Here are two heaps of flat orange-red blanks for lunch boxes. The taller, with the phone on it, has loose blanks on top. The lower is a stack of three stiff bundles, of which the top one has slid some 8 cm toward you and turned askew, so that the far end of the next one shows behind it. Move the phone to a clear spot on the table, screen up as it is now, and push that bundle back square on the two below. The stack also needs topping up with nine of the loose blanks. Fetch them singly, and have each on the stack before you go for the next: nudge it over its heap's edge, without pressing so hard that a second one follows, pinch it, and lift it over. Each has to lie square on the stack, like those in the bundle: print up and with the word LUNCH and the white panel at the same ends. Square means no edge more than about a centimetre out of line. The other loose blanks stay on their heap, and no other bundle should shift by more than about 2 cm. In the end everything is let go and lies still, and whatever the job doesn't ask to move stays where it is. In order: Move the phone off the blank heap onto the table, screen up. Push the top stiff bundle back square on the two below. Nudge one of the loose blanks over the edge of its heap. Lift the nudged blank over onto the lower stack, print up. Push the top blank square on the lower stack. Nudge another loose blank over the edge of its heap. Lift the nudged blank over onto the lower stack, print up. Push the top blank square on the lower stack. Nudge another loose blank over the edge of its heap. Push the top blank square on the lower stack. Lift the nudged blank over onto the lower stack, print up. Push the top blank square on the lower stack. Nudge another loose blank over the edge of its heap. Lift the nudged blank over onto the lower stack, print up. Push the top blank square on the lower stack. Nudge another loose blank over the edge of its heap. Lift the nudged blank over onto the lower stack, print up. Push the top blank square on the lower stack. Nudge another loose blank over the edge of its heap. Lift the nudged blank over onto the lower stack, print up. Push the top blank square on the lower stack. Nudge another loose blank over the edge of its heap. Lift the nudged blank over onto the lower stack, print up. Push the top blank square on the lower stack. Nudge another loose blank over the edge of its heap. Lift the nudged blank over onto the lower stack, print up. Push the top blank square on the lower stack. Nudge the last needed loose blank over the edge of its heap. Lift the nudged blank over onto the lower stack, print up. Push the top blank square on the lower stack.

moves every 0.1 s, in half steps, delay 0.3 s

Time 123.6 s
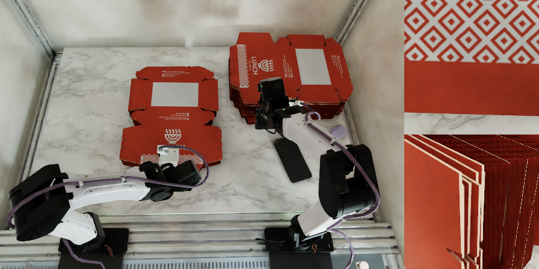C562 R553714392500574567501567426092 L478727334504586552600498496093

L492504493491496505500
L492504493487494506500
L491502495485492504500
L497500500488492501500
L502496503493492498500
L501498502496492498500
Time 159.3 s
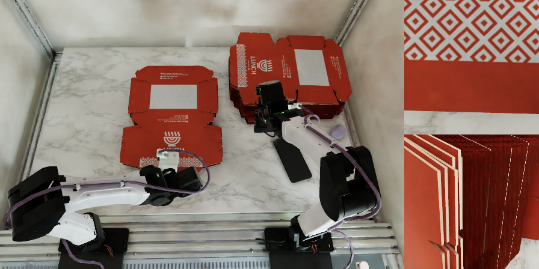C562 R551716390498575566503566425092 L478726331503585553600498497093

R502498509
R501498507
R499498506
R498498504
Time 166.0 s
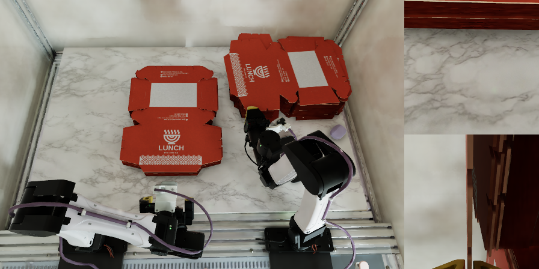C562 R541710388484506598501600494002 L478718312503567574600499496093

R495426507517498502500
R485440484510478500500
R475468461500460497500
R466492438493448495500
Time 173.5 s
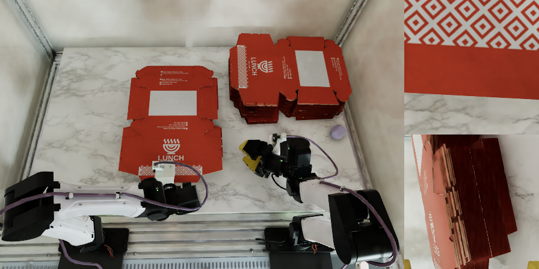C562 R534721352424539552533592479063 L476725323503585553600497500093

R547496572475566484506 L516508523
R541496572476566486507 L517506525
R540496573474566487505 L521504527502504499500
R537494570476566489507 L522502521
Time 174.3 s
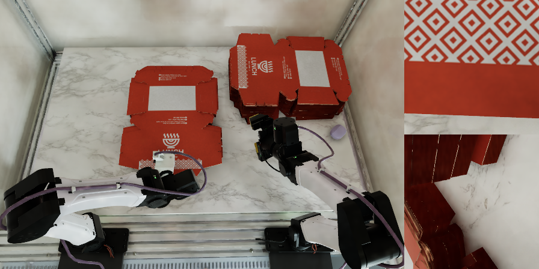C562 R545719370470564571527577442083 L475726329501585552600499499093

R525490567480554498500 L523498507
R522488567489538499500 L523498507
R518488565496524501500 L521498507
R514494550500516500500 L512498503
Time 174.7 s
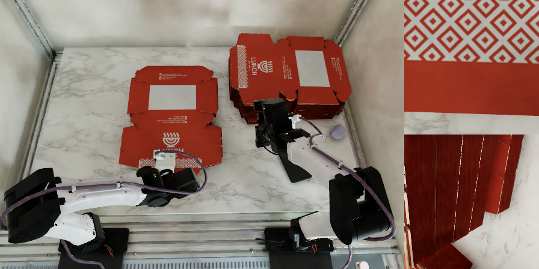C562 R549718381491572568511569428091 L475726330501585552600500498093

R515498544500512500500 L506500501
R509498534500510500500
R504494525502508499500
R502494519503506500500
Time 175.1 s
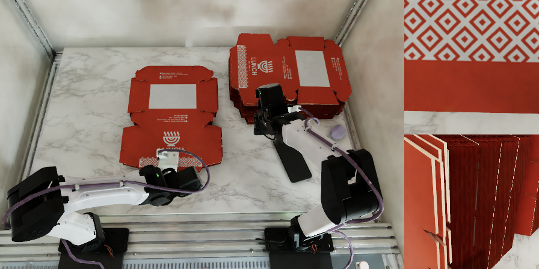C562 R551716389498575567504567425092 L478726331503585552600498497093

R501496517503506500500
R501494517503506500500
R501494517503506500500
R501494514503506500500
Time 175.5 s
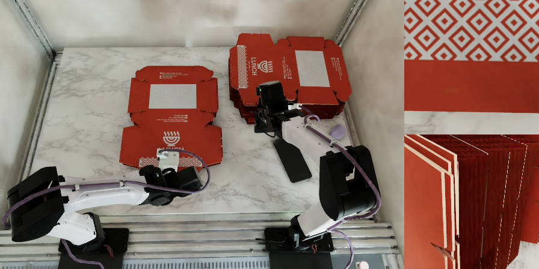C562 R552717390499575566503566425092 L478726331504585552600497497093

R503496510
R502498506
hold
hold
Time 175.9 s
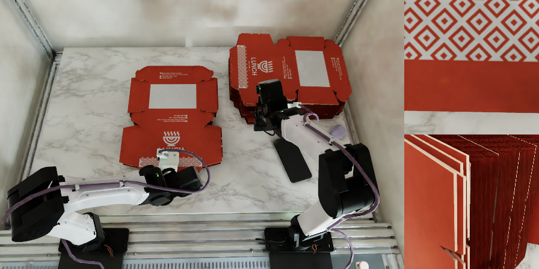C562 R552716392500575567502567425092 L478726331504585552600497497093

hold
hold
R496500514503498500500 L501500507
R494502528505498503500 L501500512
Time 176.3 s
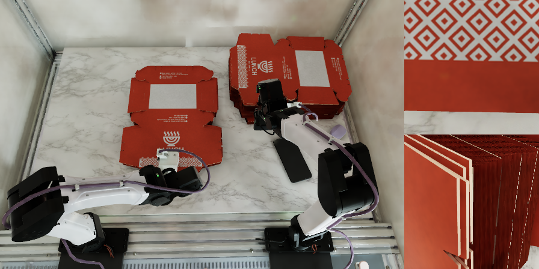C562 R552716392501574567501567426092 L478726331504585552600497497093

R494504535505498503500 L502500516
R496504537507498502500 L506498518
R496516521504498502500 L505498516
R497528505 L507498515
R494518489 L505498509502500499500
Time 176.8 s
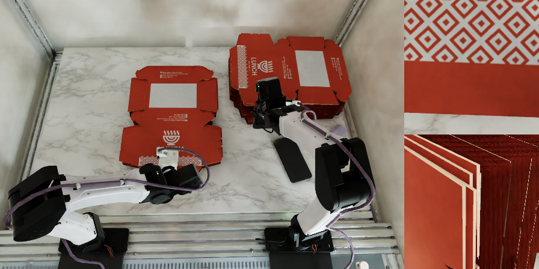C562 R552718395501575566501566425092 L477726332503585552600498498093

R491512476504496502500 L505498506
R492512461 L504498505502498499500
R490506452504496499500 L501498504502496499500
R491498443 L492496483504496502500
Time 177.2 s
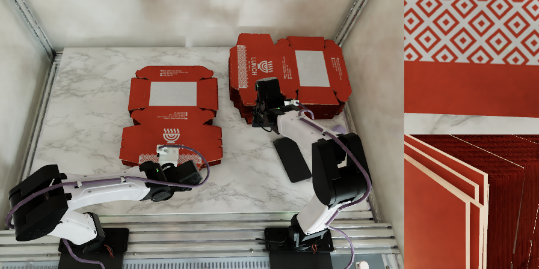C562 R552720397501574567500567426092 L477726334503585552600498498093

R492500438 L482494464507494505500
R493500437500498500500 L473486450517492505500
R498502436 L464478444525488506500
R500508432496498498500 L459462441537486504500
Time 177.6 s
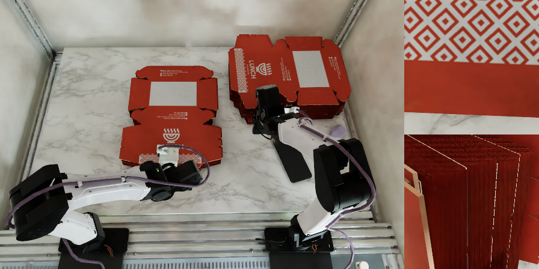C562 R552722391502573568501568427092 L478726333503585552600498498093

R501514428493498498500 L457452442547484504500
R498476448500498500500 L474458434544492504500
R492438471507498502500 L491464433538498500500
R488426491531496506500 L492472463528496501500
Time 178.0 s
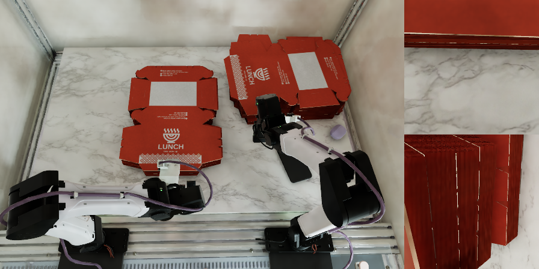C562 R552722384501573568501568427092 L479723322504580560600497497093

R482428506551494510500 L485478494521492501500
R475438510561492513500 L476480514515490503500
R469446509564490513500 L477484516515492506500
R462446517566488516500 L480486513513494507500
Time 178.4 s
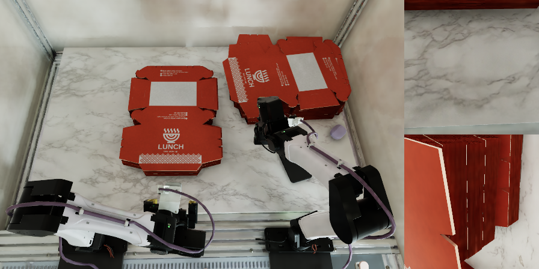C562 R551714381500568573500573432092 L481720310508572569600496493093

R461442518570488518500 L480486513513496507500
R467442516570488518488 L483490511511498507500
R470446511570488518488 L489492506507500505500
R471448508565486518479 L492496503
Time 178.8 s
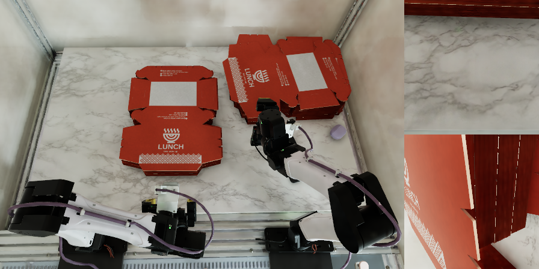C562 R548712382494549587496587451092 L480719311505570571600496496093

R468446505563484519485
R471472502546486512479
R473502495528486506486
R477496490518488501493
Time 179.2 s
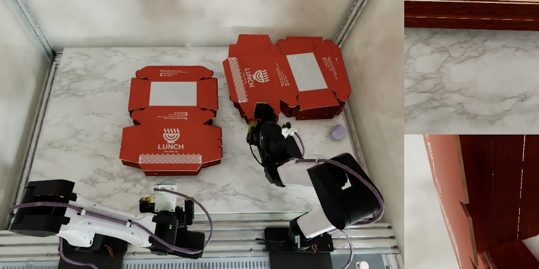C562 R545713385490527596491596472070 L478718312503567574600498497093

R480484488516488500500
R480474485514488502500
R482480484510488500500
R484488482507488499500
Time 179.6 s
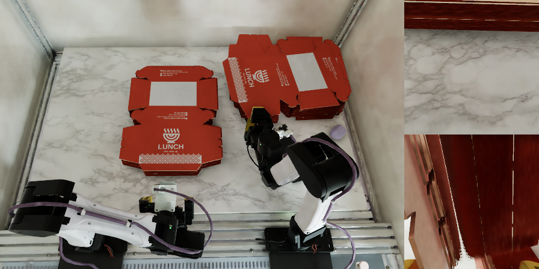C562 R544717387488518598489598481053 L478718312503567574600499497093

R484492482506488498500
R486492486506490498500
R488492491504492499500
R493494495
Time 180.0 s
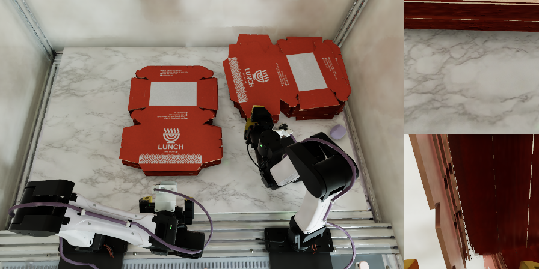C562 R544715386487515598488598484053 L478718312503567574600499497093

R498498497
R499500498
hold
hold
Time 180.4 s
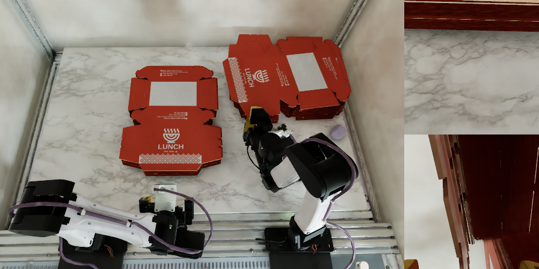C562 R542714385483512598490598486053 L478718312503567574600499497093

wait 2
R501490502509500483461
R503482500520498464461
R503480500518500471466
R503486500510500484485
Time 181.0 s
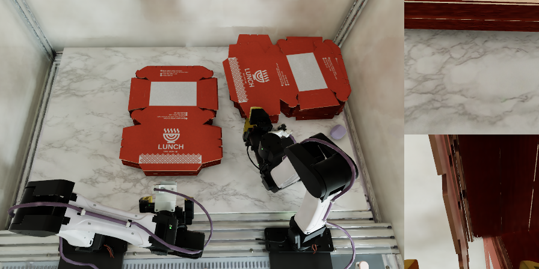C562 R542714385483512598490599486044 L478718312503567574600499497093

R504480502508502494500
R503478500
R497450500513498500500
R490424500521494504500
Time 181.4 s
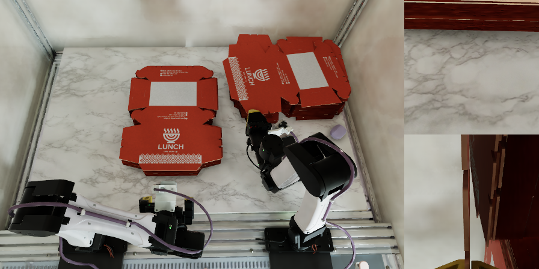C562 R542710385482506598502600494001 L478718312503567574600499497093

R481446482511476501500
R474474464500460497500
R468486449496450495500
R467496442493448495500
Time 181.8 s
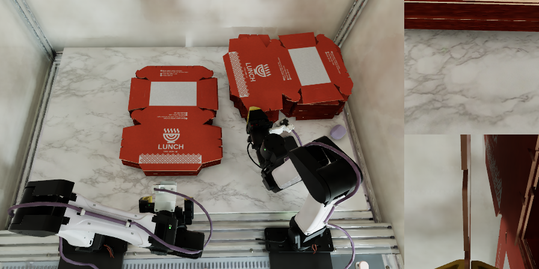C562 R541704384481501598501600500001 L478718312503567574600499497093

R460498437496446495500
R458496431498444497500
R460496433500444497500
R461494434503444498500
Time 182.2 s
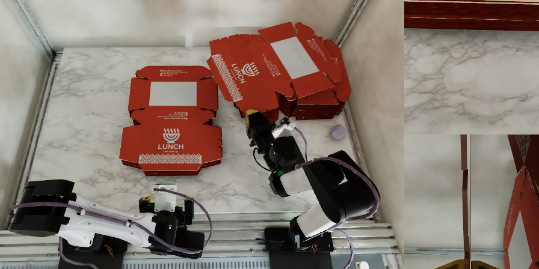C562 R536699377459499591500600502001 L478718312503567574600499497093

R462502436503446498500
R463508437500446497500
R464502442503446498500
R465496449506446501500
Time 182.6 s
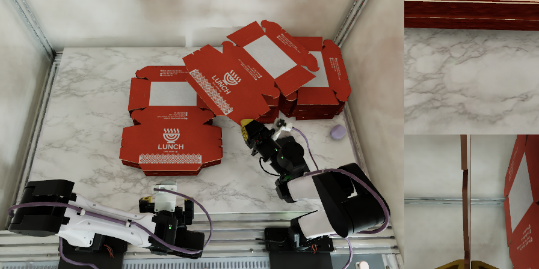C562 R530699367437499577500600501001 L478718312503567574600499497093

R467494458507446499500
R467492465507446499500
R470484468511446501500
R471482467511448501500
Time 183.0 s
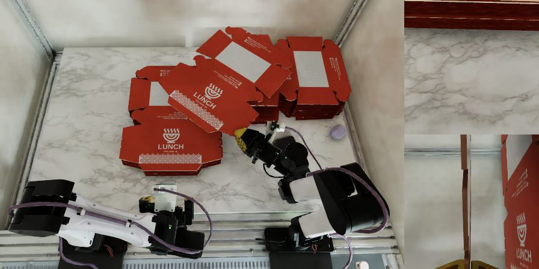C562 R525701358419501558501600500001 L478718312503567574600499497093

R467494455508446501500
R464500447507444499500
R464510447503446498500
R466516448502446496500
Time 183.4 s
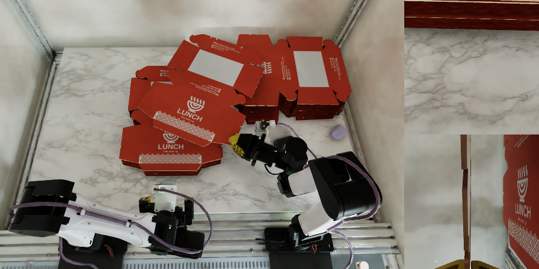C562 R520702352406500535501600501001 L478718312503567574600499497093

R468520454505452496500
R473526463506458495500
R483550475499474493500
R493570485494486492500
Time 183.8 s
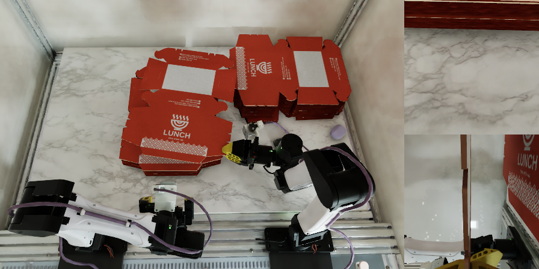C562 R515703345401501513501600501001 L478718312503567574600499497093

R498560494491494495500
R499536498493496498500
R500506500
hold
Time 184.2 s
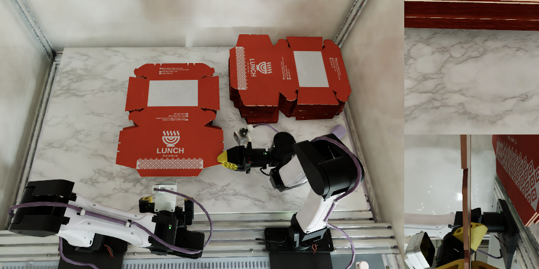C562 R512711339400504497504600501001 L478718312503567574600499497093

hold
hold
R500504500
hold
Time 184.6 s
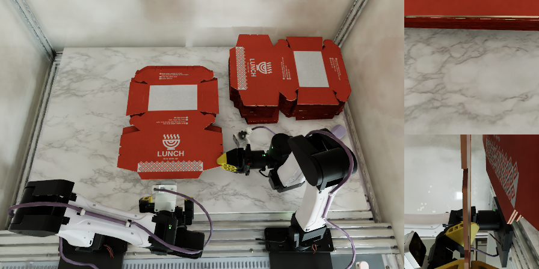C562 R512713339400504496504600501001 L478718312503567574600499497093

hold
hold
R499500506
R499500506
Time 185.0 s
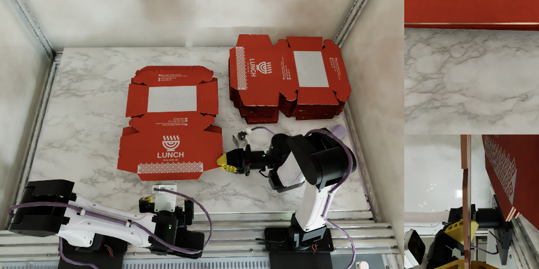C562 R512714338400504495504600501001 L478718312503567574600499497093

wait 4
R500512500499502496500
R500524503499502493500
R500534503502502493514
R499538506503504495509
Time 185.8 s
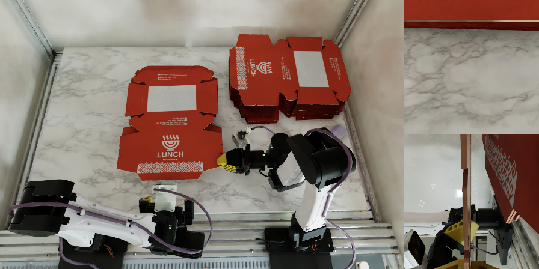C562 R512714339400504495504600501001 L478718312503567574600499497093

R501546504498504491517
R501548504494506489510
R501528507500506490524
R499516508500506490518
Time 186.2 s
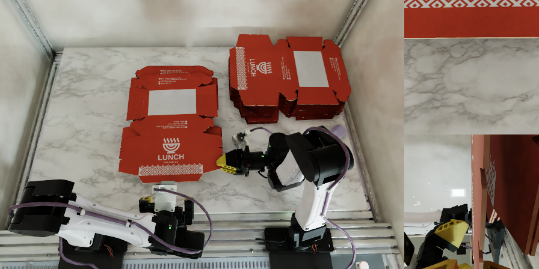C562 R512718339400506494506600501013 L478718312503567574600499497093

R527514505497516490509
R551510500496528488500
R560504496498530491500
R558502495499528493500
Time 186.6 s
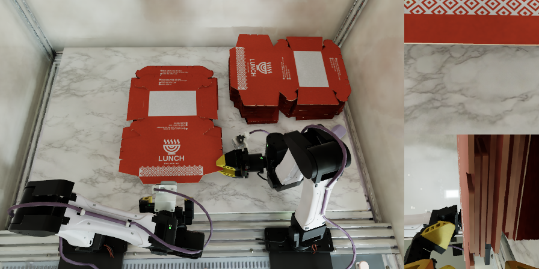C562 R512722339401510495510600501038 L478718312503567574600499497093

R533504497499516496500
R519504495499510496500
R509506495496506495500
R508506494496506495500
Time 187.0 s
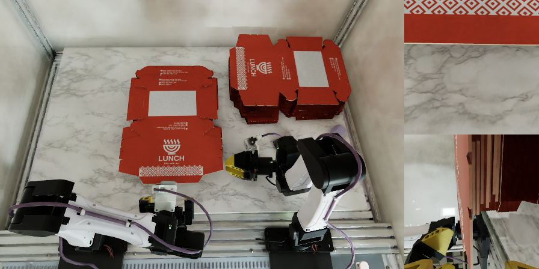C562 R520721339401512507512599501038 L478718312503567574600499497093

R509506495496506495500
R509508495495506497500
R508506497496506498500
R503506498
